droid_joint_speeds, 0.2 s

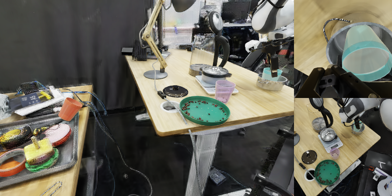R joints -20 24 -26 -121 -12 135 123, 334 -427 73, -32 -12 -94, 35 -94 0, 74. Camera 206 525 350, 65 -59 -49, -67 -74 -1

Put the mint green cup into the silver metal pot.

[0.00, 0.00, 0.00, 0.00, 0.00, 0.00, 0.00, 0.00]
